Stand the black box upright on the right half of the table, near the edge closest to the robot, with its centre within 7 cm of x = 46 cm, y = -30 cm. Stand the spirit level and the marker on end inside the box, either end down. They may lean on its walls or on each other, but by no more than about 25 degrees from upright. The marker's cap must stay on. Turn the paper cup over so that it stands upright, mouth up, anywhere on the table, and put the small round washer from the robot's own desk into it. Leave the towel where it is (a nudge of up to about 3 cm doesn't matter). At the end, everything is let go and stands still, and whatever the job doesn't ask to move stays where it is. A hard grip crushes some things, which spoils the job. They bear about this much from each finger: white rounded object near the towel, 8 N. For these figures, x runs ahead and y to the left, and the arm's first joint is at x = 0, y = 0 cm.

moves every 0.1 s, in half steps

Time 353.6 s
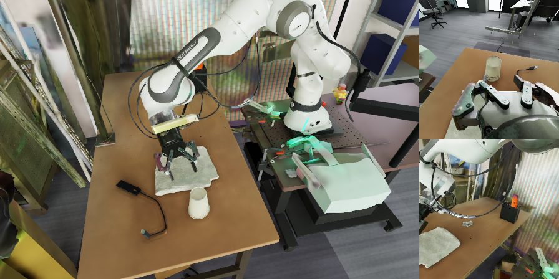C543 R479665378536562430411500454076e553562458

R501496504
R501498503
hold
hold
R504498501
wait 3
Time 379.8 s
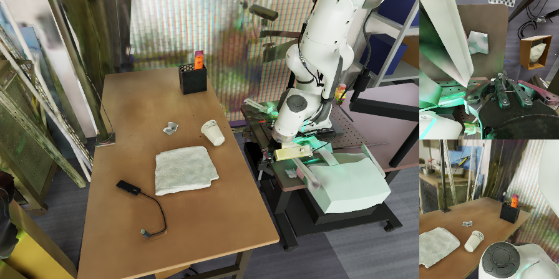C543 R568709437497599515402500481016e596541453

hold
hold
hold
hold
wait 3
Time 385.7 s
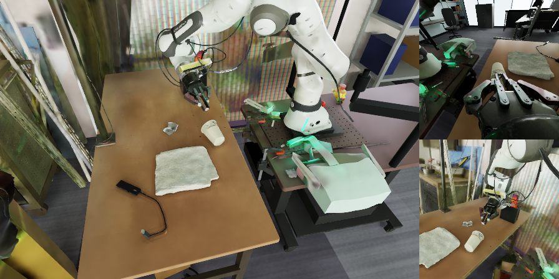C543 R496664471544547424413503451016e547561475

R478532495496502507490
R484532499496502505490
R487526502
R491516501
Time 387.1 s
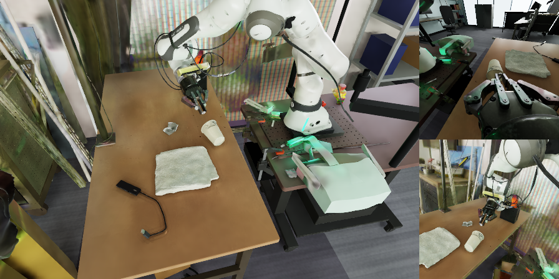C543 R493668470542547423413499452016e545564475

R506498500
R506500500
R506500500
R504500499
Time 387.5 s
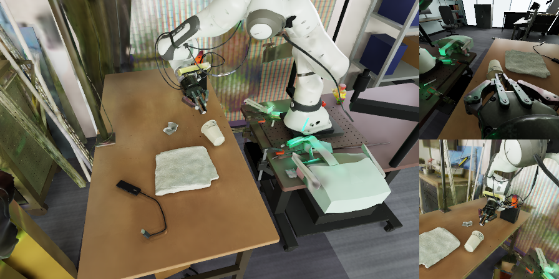C543 R494668470542547422412499452016e545563475

hold
hold
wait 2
R510526488
R520550477
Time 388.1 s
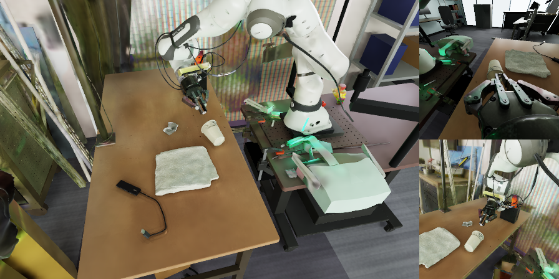C543 R494669470542547422412500453016e545563475

R528568465
R530572459
R521558467
R514546469
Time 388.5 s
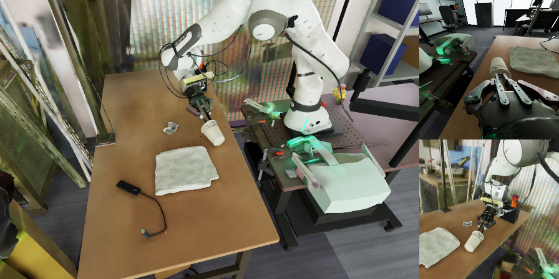C543 R499677465544547423412502452016e545564473

R509538471
R503532478
R503530478
R503528478496502505490
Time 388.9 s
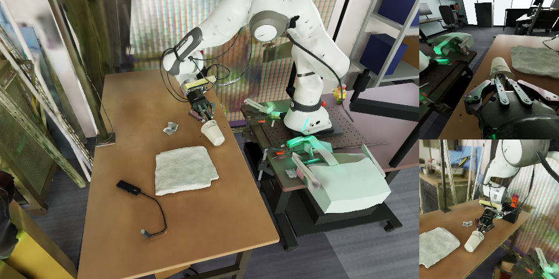C543 R501680461544547424413502452016e546564471

R502526480496502505490
R501524484496502505490
R499522483496502505490
R499520483496502505490
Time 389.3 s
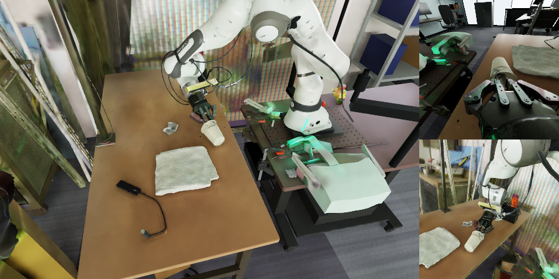C543 R502681459544548424412503452016e546564470

R499520483496502505490
R500520481496502505490
R499516485496502505490
R495514490496502505490
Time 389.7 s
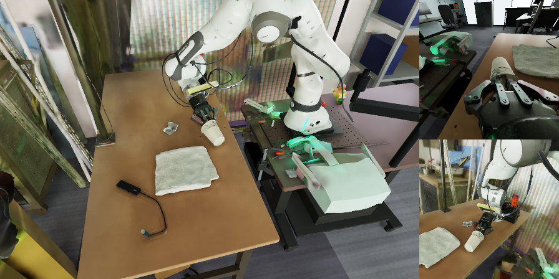C543 R504683457544548424413503452016e546564469

R494510494496502505490
R491510495494502505490
R490508497494502505490
R490508497494502505490
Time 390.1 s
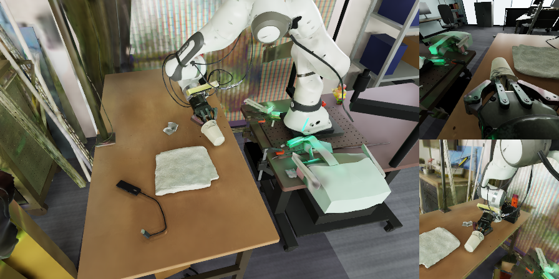C543 R503683456543547423412502452016e546564469

R494510498496502505490
R496510501
R497510503
R499508504
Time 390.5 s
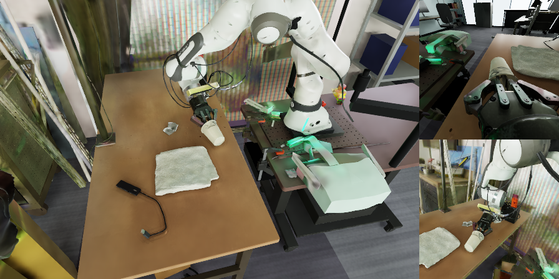C543 R503684456542547422412500453016e546565469

R499504504
R497500503
R495498503
R495498503
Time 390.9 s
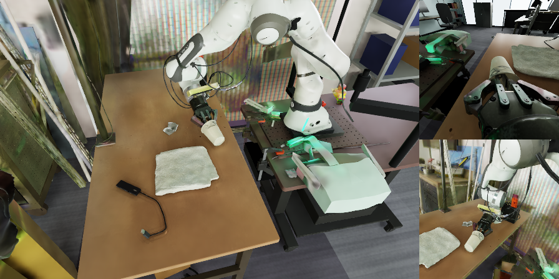C543 R503684456542547422412500453016e545565469

R495498503
R496498501
hold
hold
hold
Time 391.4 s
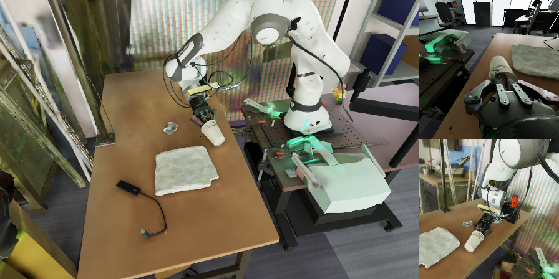C543 R502684457541547422412499453016e545565469

hold
hold
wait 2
R503500499501500498514
R503500499501500498511
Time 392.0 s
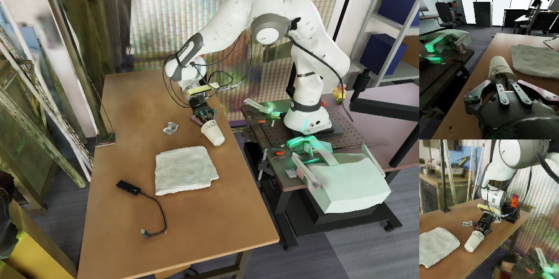C543 R502684456541547422412499453020e545565469

R503500499501500498511
hold
hold
hold
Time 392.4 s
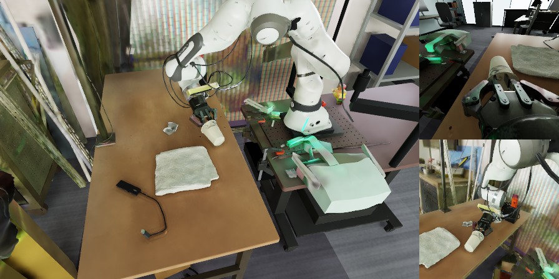C543 R502684456541547422412499453027e545565469

hold
hold
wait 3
R503482497
R506466494
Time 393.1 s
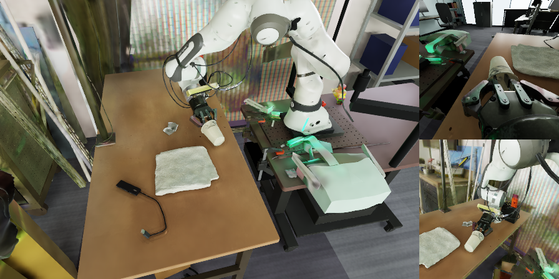C543 R503684456542547422412500453027e546565468

R511452485
R516438478
R522434469507500504500
R532434466512500508500
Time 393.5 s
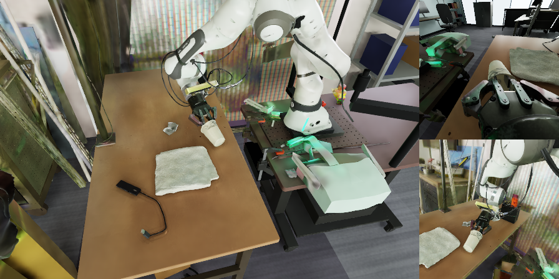C543 R502679453542548423412501452027e549561467

R536444465524500516500
R541452465535500522500
R543458465542500526500
R545462464543502529500
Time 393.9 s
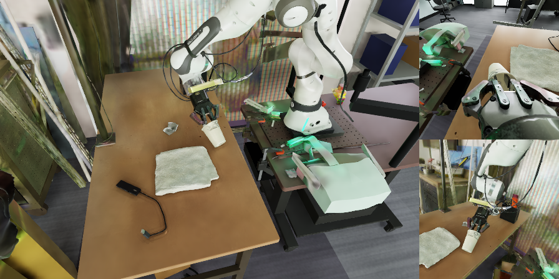C543 R504675448537566435412502452027e563550465

R548466463541502528500
R549470465541502528500
R546474466540500527500
R544478466539500529500
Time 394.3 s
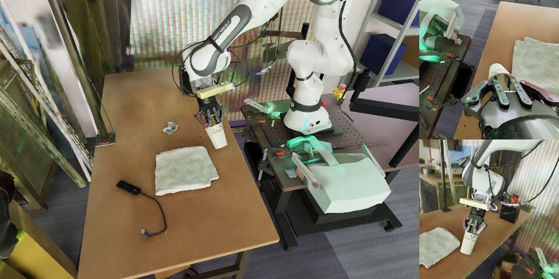C543 R507673443528585456412504452027e580539471

R540480467538500531500
R535482469536500531500
R531484468535498530500
R527484467533498529500
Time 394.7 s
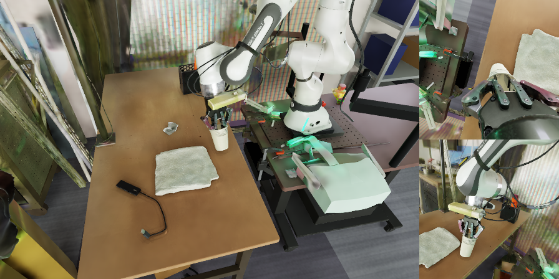C543 R511673440516597479412504453027e589535480

R522476471529498526500
R519466474524498524500
R512430481512496516500
R508396488501496511500
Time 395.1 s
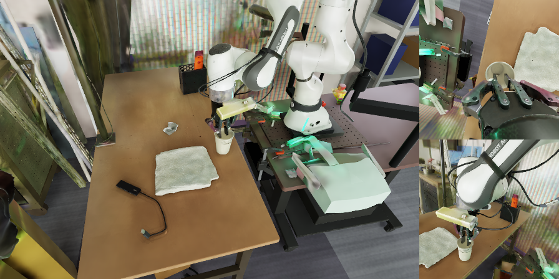C543 R513671436507600495411504454027e592534483

R508370496494498506540
R505354504492498504540
R505358506492498504540
R504372508494498505540e563504579
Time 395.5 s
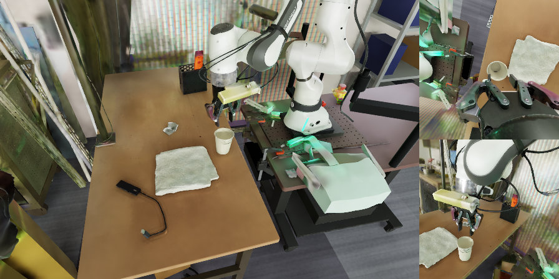C543 R513653435506600493411502454061e599533497

R502400507496498505532e552504554
R501422509500498506519
R499450508501498504507
R499466508
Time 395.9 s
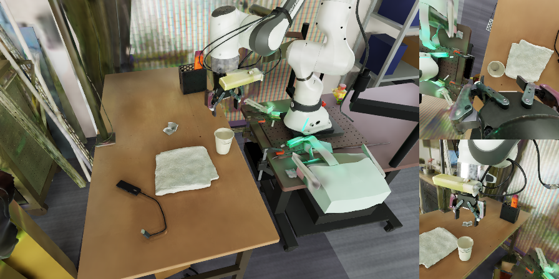C543 R514644435506599491411501454087e603533502

R499476508
R499480508503498505500
R499480508503498505500
R498480508503498505500
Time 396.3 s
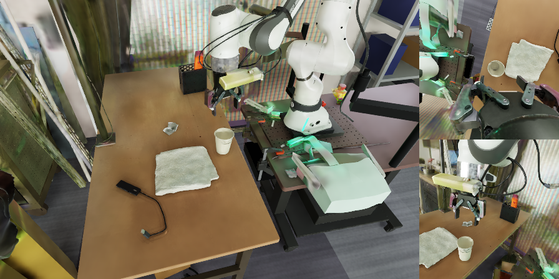C543 R514643435506600492411501454087e603533503

R499482508
R500486506
R501492504
hold
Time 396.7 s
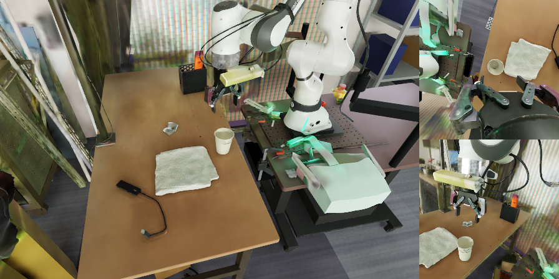C543 R513640436504600492412500453087e605533504

hold
R503506499
R503506499
R503506499
R503506499
R503506499
R501504498
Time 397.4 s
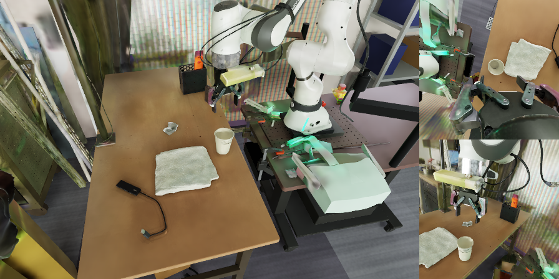C543 R514641436504600493412500453087e605533504

hold
hold
hold
hold
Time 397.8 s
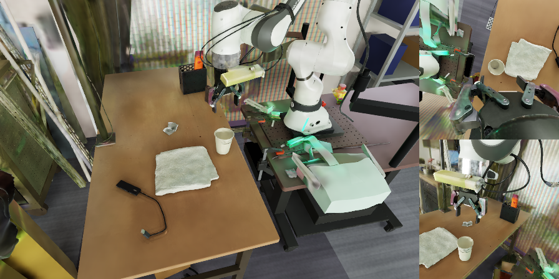C543 R514641436504600493412500453087e605533504

hold
hold
hold
hold
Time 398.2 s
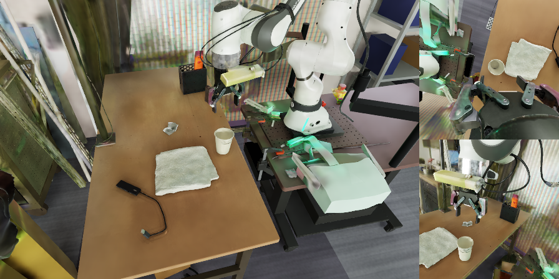C543 R514641436504600493412500453087e605533504

hold
hold
hold
hold
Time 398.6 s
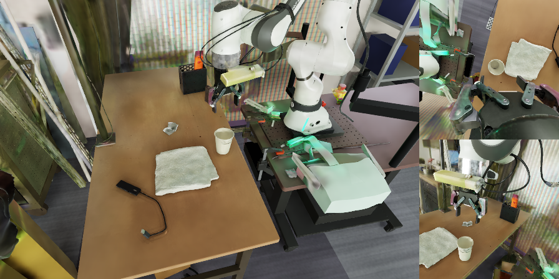C543 R514641436504600493412500453087e605533504

done
